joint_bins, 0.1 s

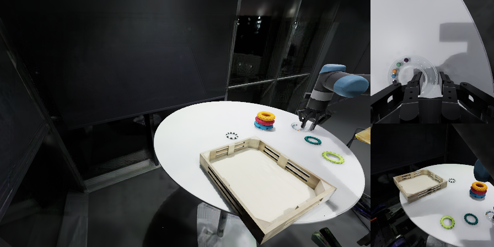R joints -222 -54 98 -134 -90 12, 555 -328 23, 0 -1 -100, -82 -58 0, 28. Camera 292 558 430, 76 -43 -49, -50 -87 -2

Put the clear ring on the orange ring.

128 128 128 128 128 128 60
